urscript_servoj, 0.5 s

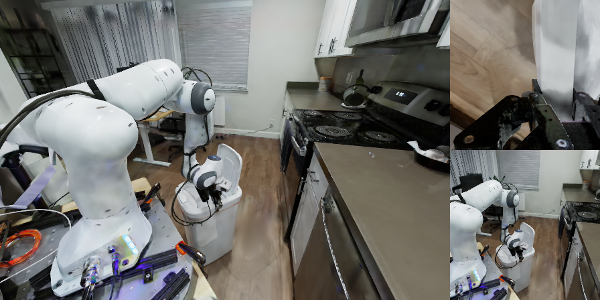R joints 26 75 1 -108 21 183 18, 435 188 -363, -1 0 -100, 22 98 -1, 27. Camera 35 -416 401, 54 70 -46, 79 -61 0
servoj([0.4562, 1.3125, 0.0138, -1.8773, 0.3626, 3.1900, 0.3220])
rq_move(177)

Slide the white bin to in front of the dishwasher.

servoj([0.2784, 1.2714, -0.0010, -1.8668, 0.4356, 3.1431, 0.3718])
rq_move(255)
